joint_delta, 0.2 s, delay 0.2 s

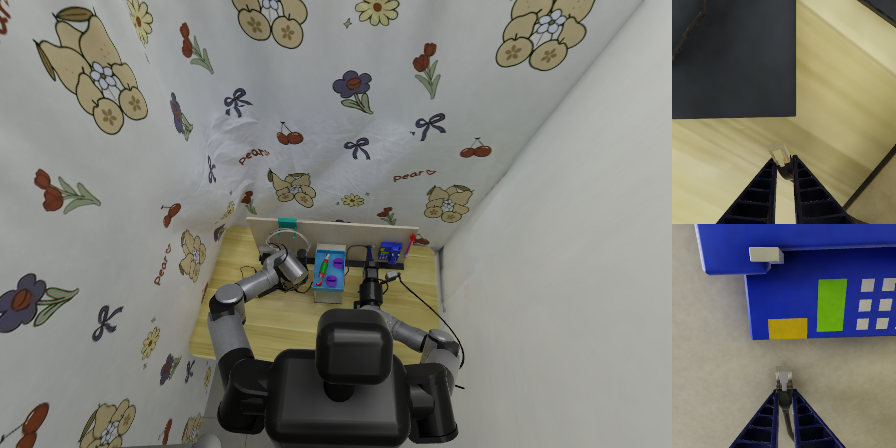R joints -38 -30 63 -81 63 61 115, 562 -128 179, 100 -7 1, 1 0 -100, 13. L joints -67 42 -71 -71 68 69 13, 441 179 30, 12 6 -99, 48 -88 1, 15. Camera -82 22 1413, 52 -1 -85, 2 -100 2

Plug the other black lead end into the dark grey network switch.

R500502501502501501498487 L508499491492480489483485
